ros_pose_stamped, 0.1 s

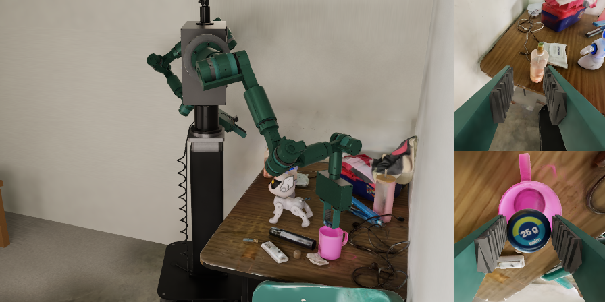R 426 -437 133, 1 -1 -100, 37 -93 1, 44. L 146 304 214, 82 0 -57, 0 -100 0, 30. Base. Camera 55 -1921 936, 0 94 -34, 100 -1 0
right_pose: {position: {x: 0.4262, y: -0.4368, z: 0.1332}, orientation: {x: 0.982, y: 0.190, z: 0.005, w: 0.005}}
right_gripper: {position: 0.0442}
left_pose: {position: {x: 0.1463, y: 0.3044, z: 0.2143}, orientation: {x: 0.887, y: 0.000, z: 0.462, w: 0.000}}
left_gripper: {position: 0.0303}
base: {forward: 0.0000, left: 0.0000, turn_left: 0.000}

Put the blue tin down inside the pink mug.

right_pose: {position: {x: 0.4228, y: -0.4424, z: 0.1272}, orientation: {x: 0.982, y: 0.191, z: 0.003, w: 0.004}}
right_gripper: {position: 0.0298}
left_pose: {position: {x: 0.1463, y: 0.3044, z: 0.2144}, orientation: {x: 0.887, y: 0.000, z: 0.462, w: 0.001}}
left_gripper: {position: 0.0299}
base: {forward: 0.0000, left: 0.0000, turn_left: -0.001}
